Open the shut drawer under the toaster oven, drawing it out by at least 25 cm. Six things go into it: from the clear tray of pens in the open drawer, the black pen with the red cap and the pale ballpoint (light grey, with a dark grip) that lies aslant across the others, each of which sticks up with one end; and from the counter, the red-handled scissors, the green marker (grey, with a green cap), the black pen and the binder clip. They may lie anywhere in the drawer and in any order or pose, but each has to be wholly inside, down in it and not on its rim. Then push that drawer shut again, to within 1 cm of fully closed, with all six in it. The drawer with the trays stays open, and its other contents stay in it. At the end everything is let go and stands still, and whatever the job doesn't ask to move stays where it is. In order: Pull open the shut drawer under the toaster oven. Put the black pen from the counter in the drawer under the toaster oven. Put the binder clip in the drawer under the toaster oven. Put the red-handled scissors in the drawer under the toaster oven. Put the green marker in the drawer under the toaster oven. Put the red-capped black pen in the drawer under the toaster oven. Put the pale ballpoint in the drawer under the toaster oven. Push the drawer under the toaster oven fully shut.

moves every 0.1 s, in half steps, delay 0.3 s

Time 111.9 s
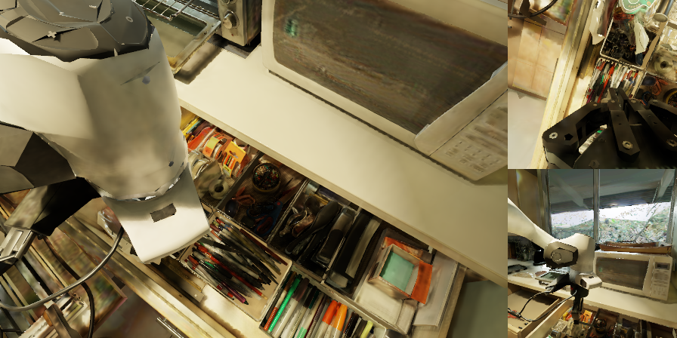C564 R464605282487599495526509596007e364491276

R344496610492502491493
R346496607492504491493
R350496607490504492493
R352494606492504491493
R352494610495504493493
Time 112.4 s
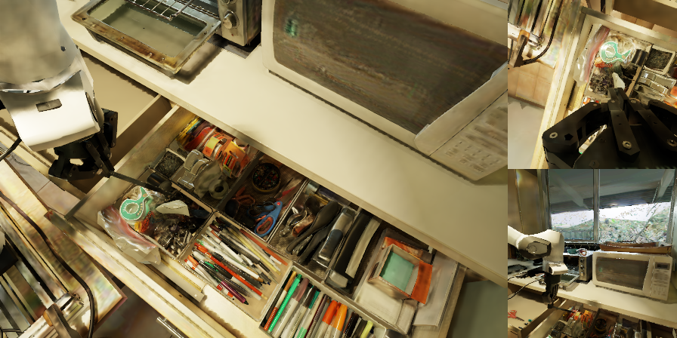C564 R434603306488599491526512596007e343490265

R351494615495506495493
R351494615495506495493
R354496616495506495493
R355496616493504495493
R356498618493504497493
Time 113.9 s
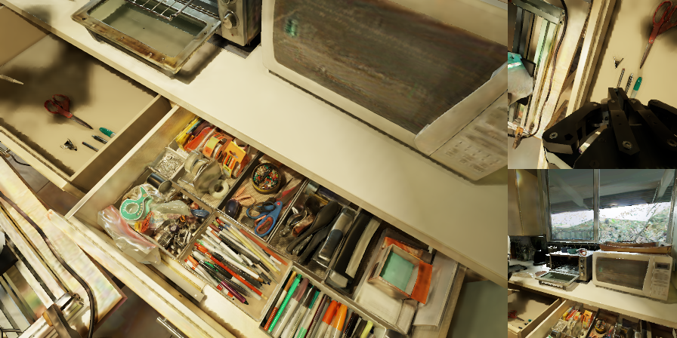C564 R349605367498598479530521593007e337490275

R443692574495504507493
R462704556497504507493
R472708544498504509493
R477708537500504508493
R478700535499504506493
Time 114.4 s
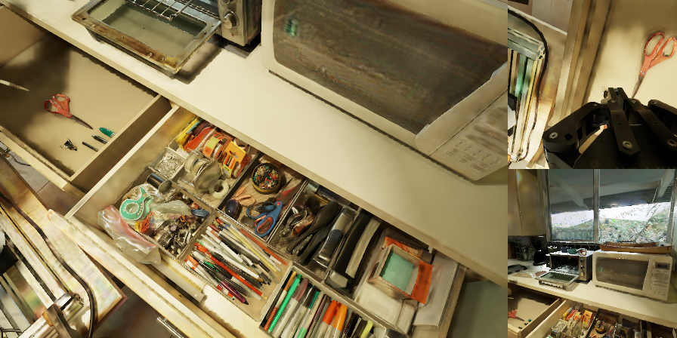C564 R336629379498597476530524592007e348492300

R480694532499504506493
R480662532
R482634532
R484598534
R486570533
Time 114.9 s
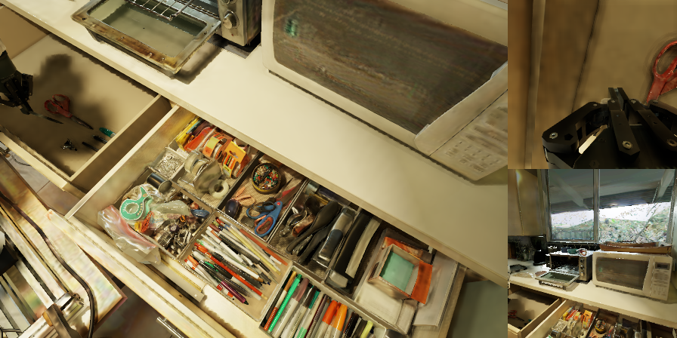C564 R335666379495596474530526592007e360507328

R488544531
R489528529
R491520526
R490516524
R491516518
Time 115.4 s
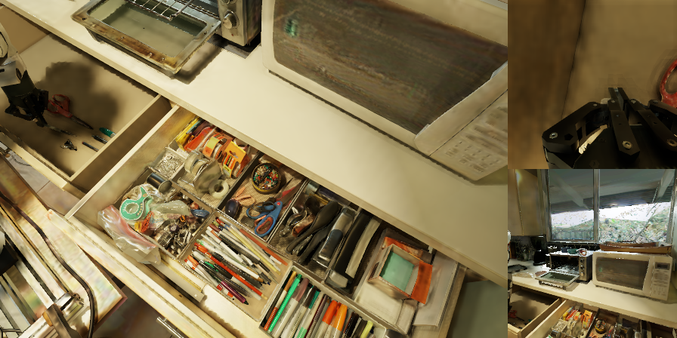C564 R334677380494596473530527591007e361517338

R494514511
R497510505
R500504502
hold
R502496500
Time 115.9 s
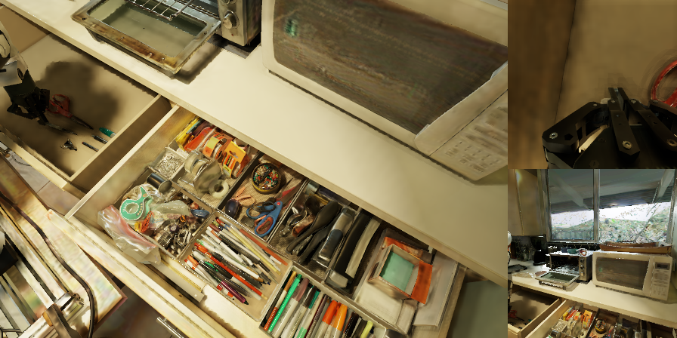C564 R333680384494597475531526591007e361519340

R502496498
R502496498
R502496498
R502496498
R502496498
R502496498
R502496498
R502496498
R502496498
R502496498
R502496498
R502496498
R501496496
R501498496
R499498496
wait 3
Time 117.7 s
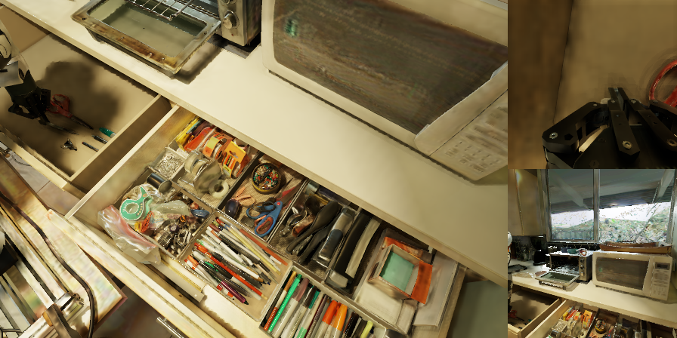C564 R333680384494597475531526592007e361519340

R500500498500500500519
R500500498500500500519
R500482500500500500517
R500464500500500500508
R496426501
R496394499
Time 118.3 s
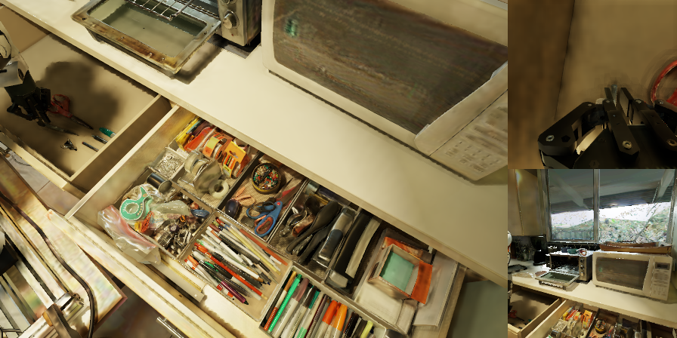C564 R333679383494597475531526592026e361518339

R492354500499488494500
R492328500500474488500
R486314501500462482500
R478308500502456477500
R459318490501450473500
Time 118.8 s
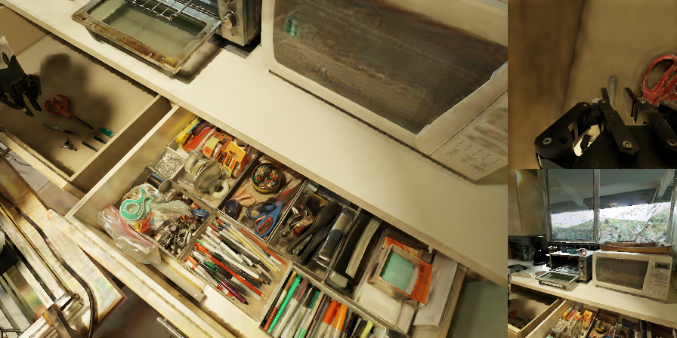C564 R332662386498597476527524593026e357509329

R443330480502444471500
R422366466502438469500
R410398456502434467500
R390442438501432465500
R379474424501430465500
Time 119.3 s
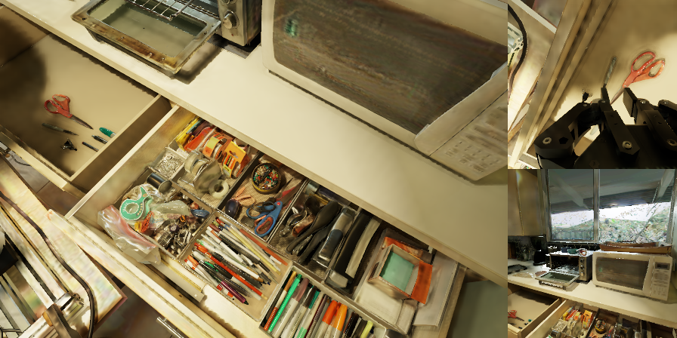C564 R324629384522596481501519598026e346495310

R384508415501432465500
R393530413503432465500
R425558419501434465500
R449582426501436465500
R486610438500438467500
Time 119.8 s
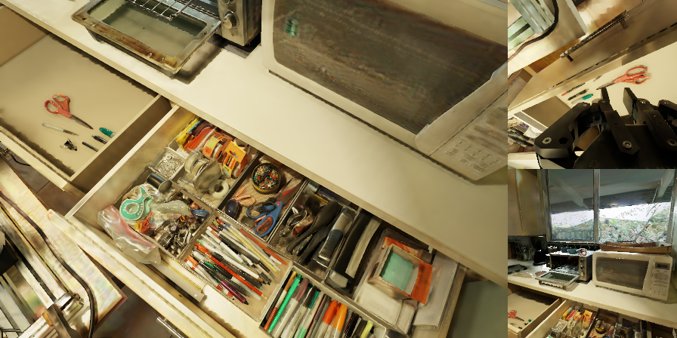C564 R303623370549587501461521590026e337493302

R510628445498440468500
R527618472495452474500
R536600495494464481500
R530566519496480489500
R523542532497492494500
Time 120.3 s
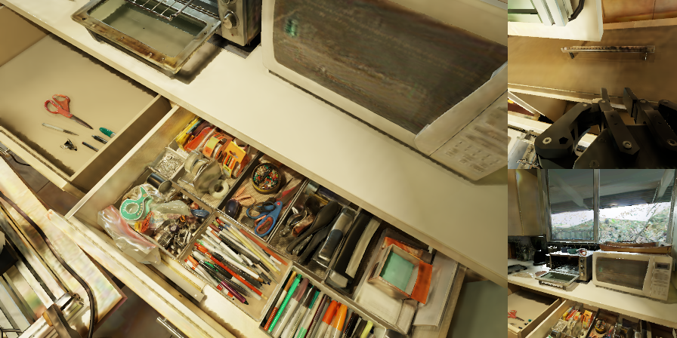C564 R302639358562573528433530568026e331497309

R507524525
R493514516
R483512509
R481512506
R481512506
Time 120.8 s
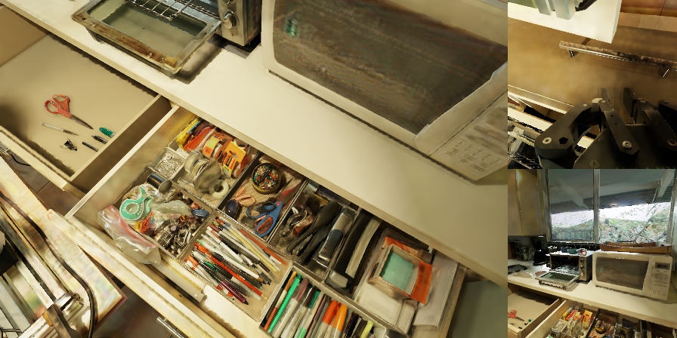C564 R309646361564570533430535562026e330501317

R481512506
R483512505
R486512503
R492510500
R496506499
hold
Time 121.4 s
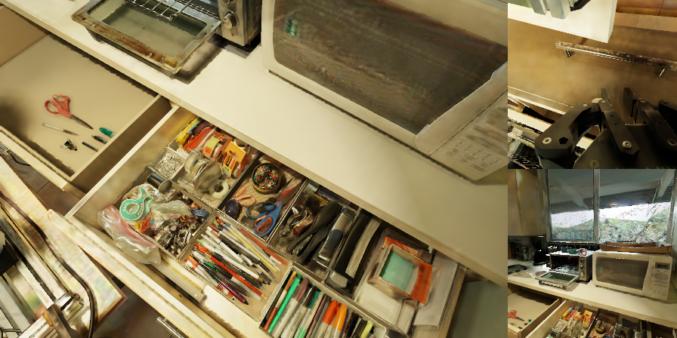C564 R308647362563570532430534562026e330501318

hold
R502496502
R502496502
R502494502
R502494502
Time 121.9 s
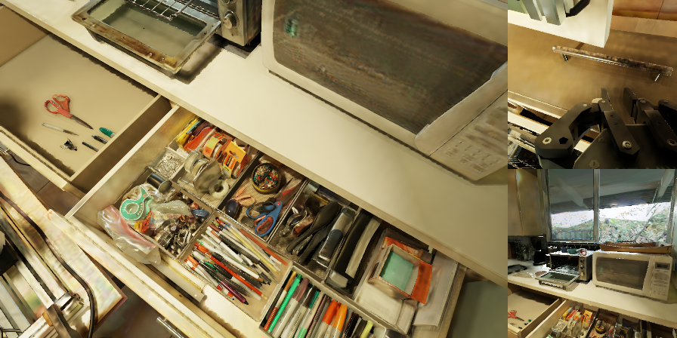C564 R306648362563571532430535562026e329503319

R502494502
R502494502
R502494502
R502494502
R502496500
R502496500
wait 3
R501500496
R503500495
R509500504
R515500515
R525500532
R529500545
R542502567
R556504591
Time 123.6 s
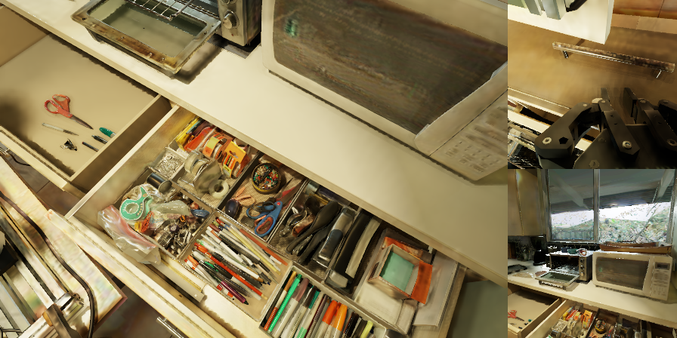C564 R308647363564570532430535562026e330502319

R574504620
R589504642
R597504652
R597504654
R595504653
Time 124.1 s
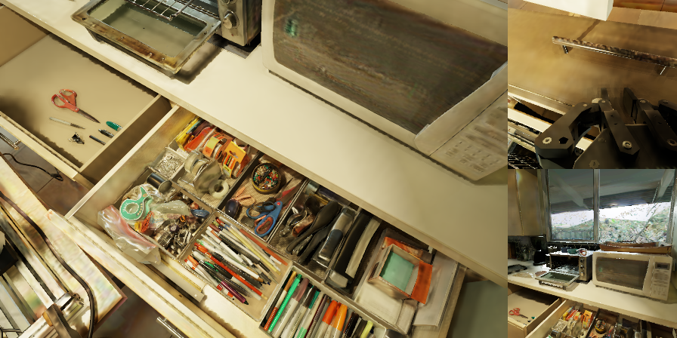C564 R316647374563570532429536561026e333502320

R590508648
R585512642
R582518639
R580520639
R580522639
